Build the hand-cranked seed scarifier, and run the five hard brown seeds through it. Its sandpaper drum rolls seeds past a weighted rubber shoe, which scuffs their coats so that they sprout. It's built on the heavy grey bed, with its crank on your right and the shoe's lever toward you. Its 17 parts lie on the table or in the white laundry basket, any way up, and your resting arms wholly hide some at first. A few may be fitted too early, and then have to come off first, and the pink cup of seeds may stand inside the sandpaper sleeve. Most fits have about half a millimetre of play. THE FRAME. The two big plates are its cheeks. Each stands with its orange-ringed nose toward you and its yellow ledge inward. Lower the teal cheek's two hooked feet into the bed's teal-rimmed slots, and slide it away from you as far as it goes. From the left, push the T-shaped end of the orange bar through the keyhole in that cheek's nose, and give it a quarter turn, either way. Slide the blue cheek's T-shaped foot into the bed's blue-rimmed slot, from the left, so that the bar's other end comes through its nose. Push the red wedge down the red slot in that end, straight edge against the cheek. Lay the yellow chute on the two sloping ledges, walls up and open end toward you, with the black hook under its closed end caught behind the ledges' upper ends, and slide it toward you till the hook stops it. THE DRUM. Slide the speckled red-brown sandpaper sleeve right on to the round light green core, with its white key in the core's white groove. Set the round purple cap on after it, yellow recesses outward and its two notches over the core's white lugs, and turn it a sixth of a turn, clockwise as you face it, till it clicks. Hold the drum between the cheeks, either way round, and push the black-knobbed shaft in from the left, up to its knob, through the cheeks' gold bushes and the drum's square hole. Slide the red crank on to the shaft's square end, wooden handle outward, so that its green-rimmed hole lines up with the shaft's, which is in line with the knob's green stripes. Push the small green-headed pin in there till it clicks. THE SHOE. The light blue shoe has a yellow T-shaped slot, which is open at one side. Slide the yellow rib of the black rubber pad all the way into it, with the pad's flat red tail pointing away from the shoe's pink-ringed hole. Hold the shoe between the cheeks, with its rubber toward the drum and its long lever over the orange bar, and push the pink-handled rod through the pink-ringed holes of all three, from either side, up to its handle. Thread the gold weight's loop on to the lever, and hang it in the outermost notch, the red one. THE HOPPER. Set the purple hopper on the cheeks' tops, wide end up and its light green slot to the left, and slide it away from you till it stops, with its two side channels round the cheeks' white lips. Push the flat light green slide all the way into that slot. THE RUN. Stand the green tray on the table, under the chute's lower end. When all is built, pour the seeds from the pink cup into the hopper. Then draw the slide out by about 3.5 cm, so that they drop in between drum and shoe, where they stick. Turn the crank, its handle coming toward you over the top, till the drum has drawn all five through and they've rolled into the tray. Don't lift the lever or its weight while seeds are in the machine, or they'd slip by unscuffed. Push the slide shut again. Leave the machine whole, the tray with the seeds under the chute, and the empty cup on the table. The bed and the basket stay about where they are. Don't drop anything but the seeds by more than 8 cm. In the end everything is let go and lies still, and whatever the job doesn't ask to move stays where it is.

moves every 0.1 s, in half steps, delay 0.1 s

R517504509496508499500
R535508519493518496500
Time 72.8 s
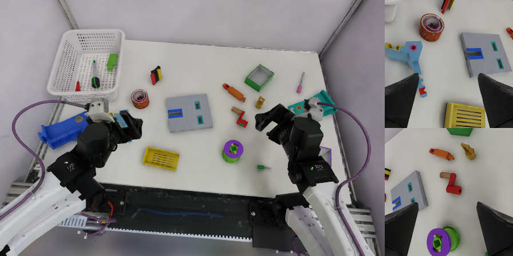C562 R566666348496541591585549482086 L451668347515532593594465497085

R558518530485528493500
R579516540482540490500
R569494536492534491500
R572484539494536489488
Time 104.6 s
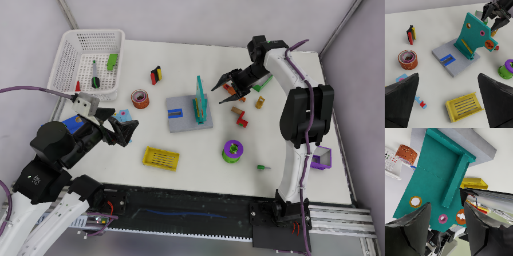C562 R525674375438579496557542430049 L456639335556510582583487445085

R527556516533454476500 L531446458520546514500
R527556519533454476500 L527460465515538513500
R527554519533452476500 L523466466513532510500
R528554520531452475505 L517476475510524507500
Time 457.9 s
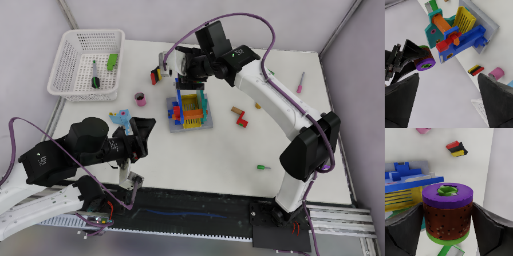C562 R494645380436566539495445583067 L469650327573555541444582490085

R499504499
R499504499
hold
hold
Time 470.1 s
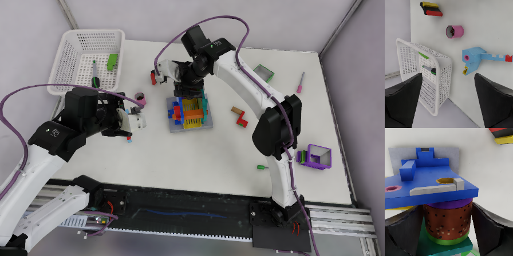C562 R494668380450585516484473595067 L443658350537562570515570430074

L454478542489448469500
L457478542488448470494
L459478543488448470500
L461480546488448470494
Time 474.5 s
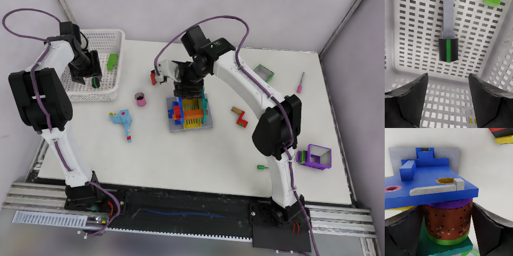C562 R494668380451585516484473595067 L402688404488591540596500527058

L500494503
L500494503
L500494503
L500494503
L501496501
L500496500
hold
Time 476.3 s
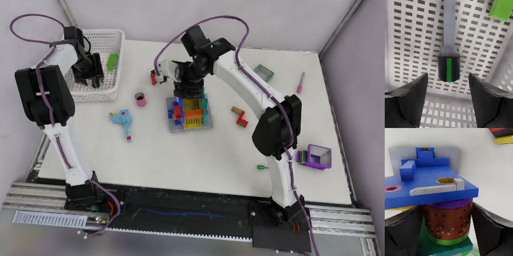C562 R494668380451585516484473595067 L400697409488591541596500528058

L498530510
L500524506
L500520503
L501518501
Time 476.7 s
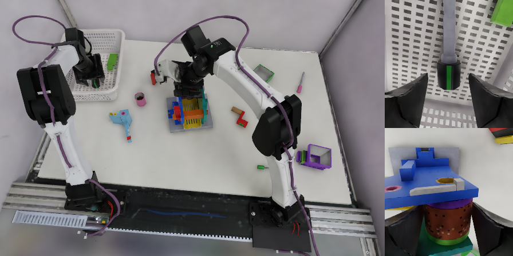C562 R494668380451585516484473595067 L400698410488590541596500528058

L501518499
L501512499
L501506499
hold
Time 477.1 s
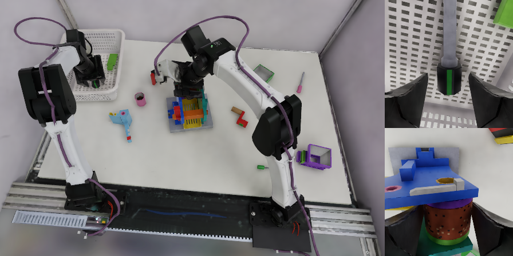C562 R494668380451585516484473595067 L400701410488591540596500527058

L501498499500502500460
L501498499500502500460
L501500499500502500460
L501500499500500500468
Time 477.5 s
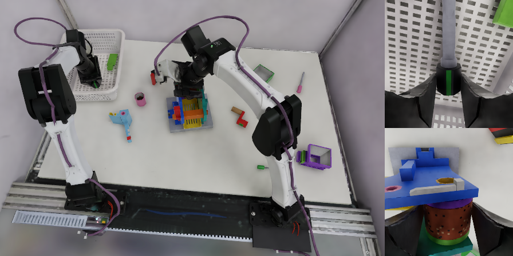C562 R494668380451585516484473595067 L400701410489591540596500526032

L501500499500500500468
L501500499500500500468
L501486499
L501472499
L500452497
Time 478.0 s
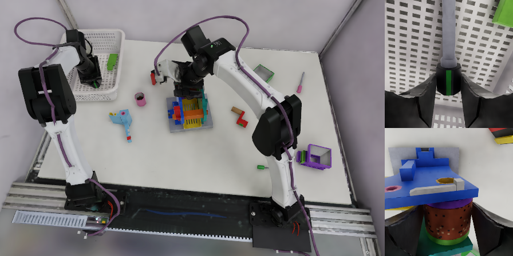C562 R494668380451585516484473595067 L400701410489591540596500526032

L501432499
L501430496
L501432493
L503448489
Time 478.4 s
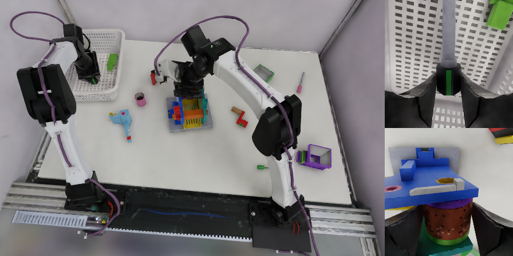C562 R494668380451585516484473595067 L400695411489591541596500526032

L503458489
L503464489
L503466492
L503466494
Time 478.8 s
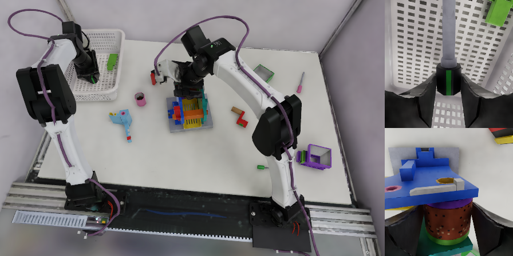C562 R494668380451585516484473595067 L400694410489592539596500526032

L501466496
L501466499
L500472500
L500482503
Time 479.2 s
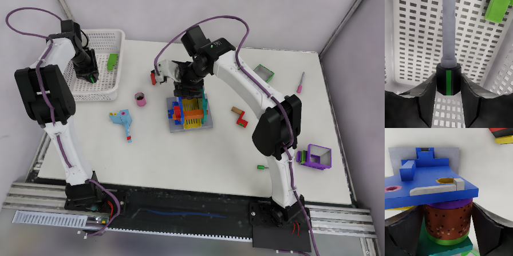C562 R494668380451585516484473595067 L400690410489591540596500526032

hold
L501506499
L501510499
L501510499
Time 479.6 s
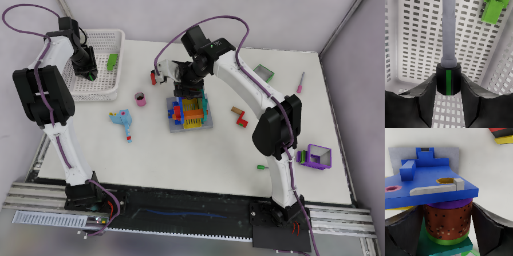C562 R494668380451585516484473595067 L400688410489591541596500526032

L501508499
L501508499
L501508499
L501508499
L501508499
L501508499
L504478490
L507448482
L506408458
L502368442501502501490
L488350419503508503490
L477354402501514501490
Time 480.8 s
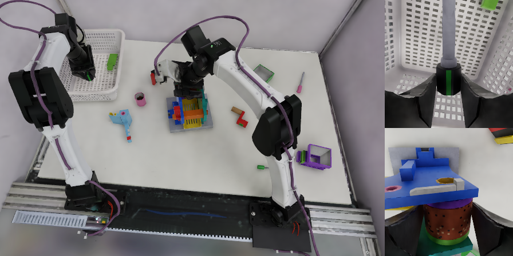C562 R494668380451585516484473595067 L401676404489591540597500525032

L466394394496516501490
L460432394490516501490
L466458399486520500490
L484482423486518497490
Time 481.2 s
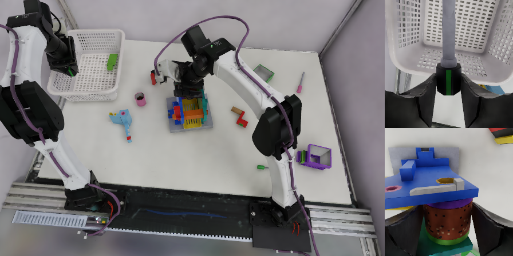C562 R494668380451585516484473595067 L394660390489590542598502520032

L487490421486520497490
L487490415487522496490
L482484402487522496490
L487482421492518497490
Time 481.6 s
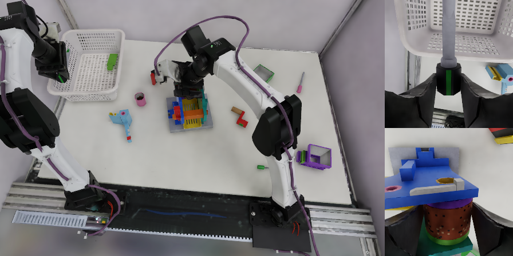C562 R494668380451585516484473595067 L391657379493592538599502512032

L491482419493520496490
L498490415493524496490
L494494402490526493490
L496494419492520494490
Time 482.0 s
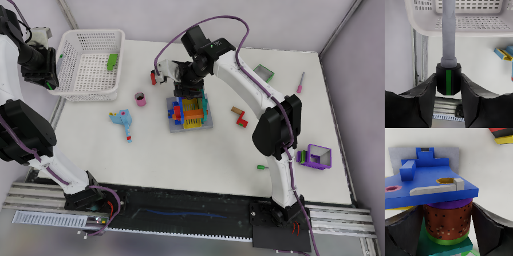C562 R494668380451585516484473595067 L388653368496593537600503504032

L504494421494524494490
L511502417496526493490
L509504401494530491490
L509500421497524491490
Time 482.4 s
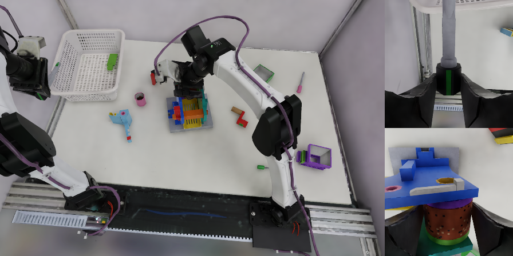C562 R494668380451585516484473595067 L386651356499593537600503495032

L516510425500528492490
L525528422500532492490
L526538415499532490490
L523552432503530492490
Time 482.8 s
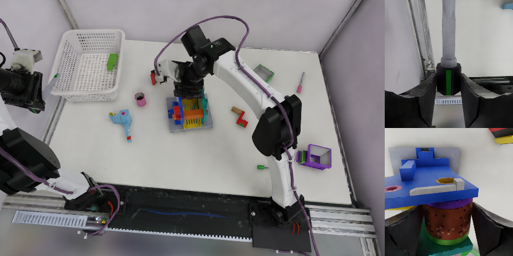C562 R494668380451585516484473595067 L387652343504593537599502485032

L523570455507530493490
L521574476506526492490
L514580500507520493490
L507580518510514496490
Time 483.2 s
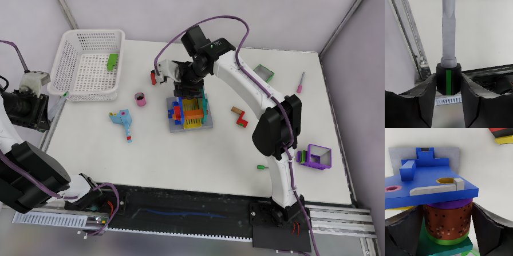C562 R494668380451585516484473595067 L390661335510593537597500474032

L508592523509510497490
L507570521509508497490
L508568523510506499490
L510572524510504499490
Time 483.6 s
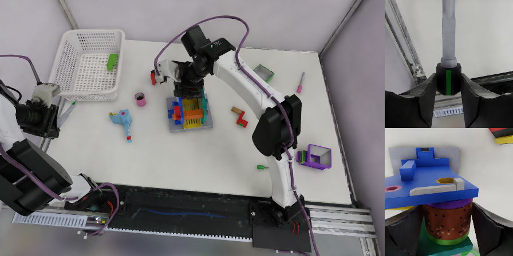C562 R494668380451585516484473595067 L390673336511592537596500472032

L518590521506504497490
L517568517504502496490
L515568516506500497490
L515574513506498497490
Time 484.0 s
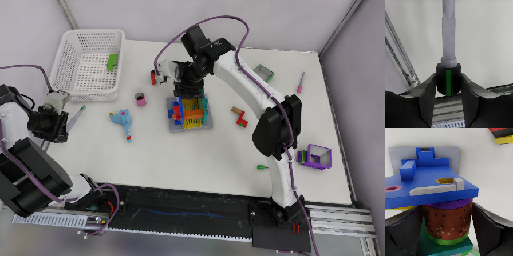C562 R494668380451585516484473595067 L392684338511592539595502469032

L520576506503498494490
L517572506503498494490
L508566509504496496490
L508562509503496494490
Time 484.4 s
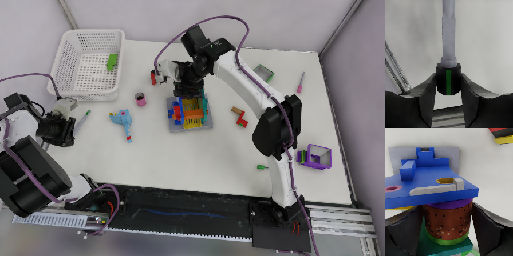C562 R494668380451585516484473595067 L393694337510591540595503469032

L510554504500498494490
L508542506500498494490
L510536504500498494490
L511532500499498493490
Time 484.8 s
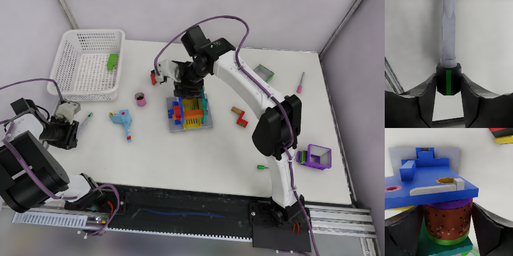C562 R494668380451585516484473595067 L393699338510591541595504469032

L513526496497498491490
L514520494497498491536
L516518493497498491536
L517518492496498490534
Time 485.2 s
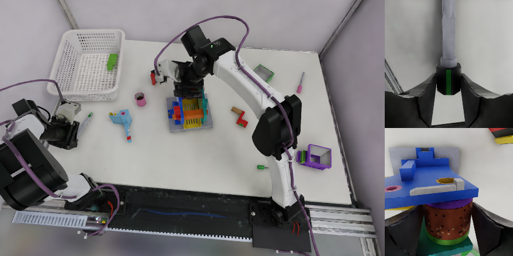C562 R494668380451585516484473595067 L392700339509591541595505469064

L518518490496498490500
L517518492496498490500
L514512494497498491500
L509506497
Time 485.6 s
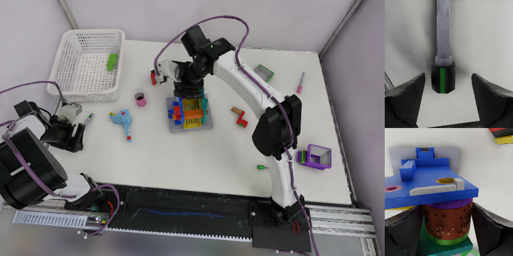C562 R494668380451585516484473595067 L394702338512591540595501470067

L501490496
L496478490
L494462483
L490446479
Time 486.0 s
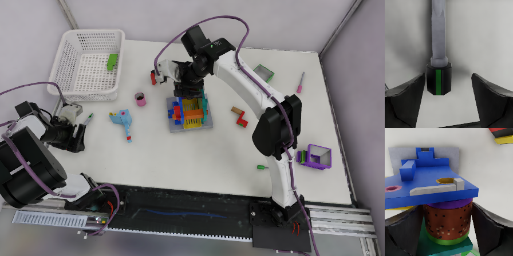C562 R494668380451585516484473595067 L395702337514591539596498471067

L487438482
L485438487504504504500
L490456490501506504500
L493470493
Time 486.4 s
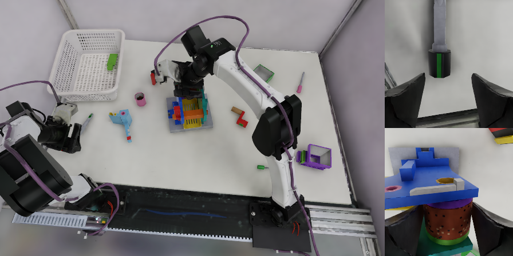C562 R494668380451585516484473595067 L394696334513591540596498473067

L494478497500506503500
L490478501501504504500
L487478504503504506500
L486478506504504507500
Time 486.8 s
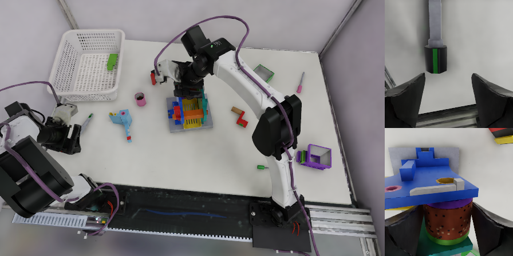C562 R494668380451585516484473595067 L395696333515591539596497472067

L486480506504502507500
L491488503
L496494499
hold
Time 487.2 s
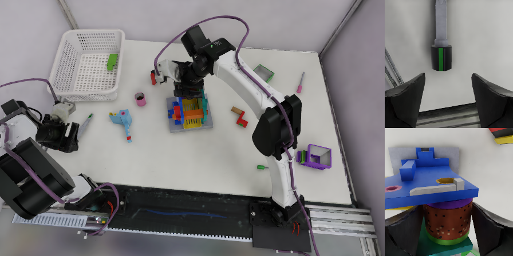C562 R494668380451585516484473595067 L394693334513591540595500470067

hold
hold
hold
L499500501509498497491
L499502504517498494491
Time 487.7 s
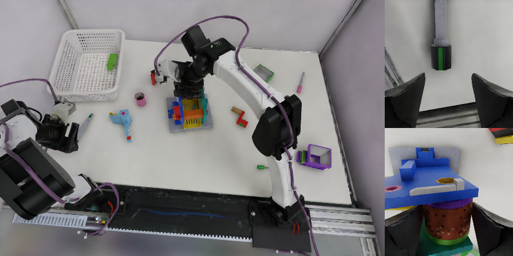C562 R494668380451585516484473595067 L394693334513591540596500471065

L500504508531496492493
L506510514541498488500
L511516514547498485500
L510514521551500483500
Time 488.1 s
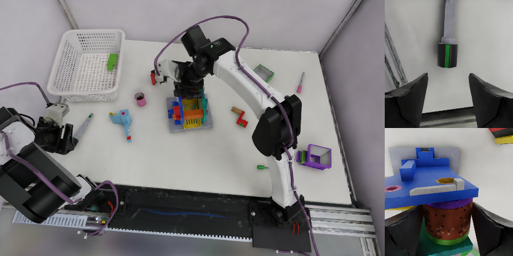C562 R494668380451585516484473595067 L391693334512583554597501476059

L511512526551502486500
L511508528551502486500
L512504527545504489500
L511502526541504490500
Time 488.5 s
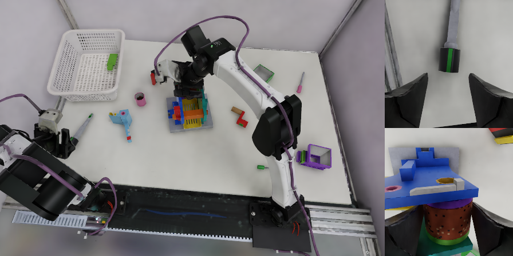C562 R494668380451585516484473595067 L391694335514570570598500481059

L513506521533506493500
L517512517526506492500
L520524514517506492500
L521534513511506492500
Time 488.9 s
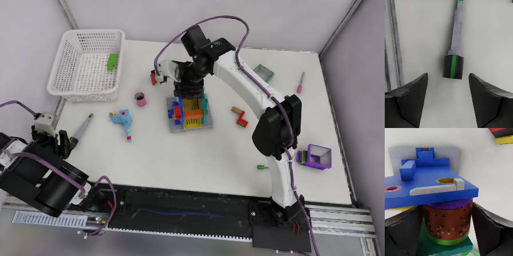C562 R494668380451585516484473595067 L390694337515561578598501480059

L521542510507504493500
L518544510507504493500
L518536513506504494500
L520528517506504494500
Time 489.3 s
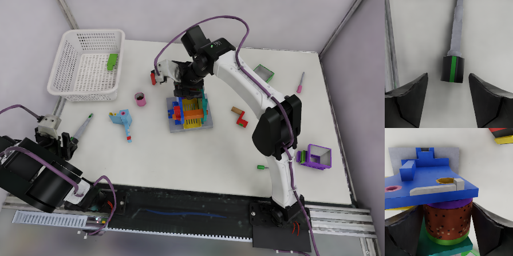C562 R494668380451585516484473595067 L390699338516560578598501480059

L520518514506504494500
L523514509504502493500
L523514503502500490500
L527516502503502489500
